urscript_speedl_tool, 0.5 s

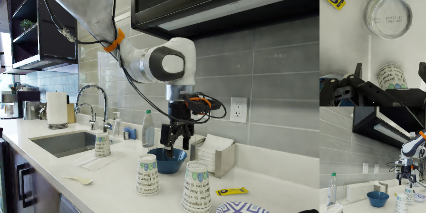R 60 198 558, 0 100 3, -64 2 -77, 84. Camera 341, 0 9 100, 100 -1 0

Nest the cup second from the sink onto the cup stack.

speedl(in_tool([-0.112, 0.021, 0.009, 0.01, 0.00, 0.00]), a=5)
rq_move(1)
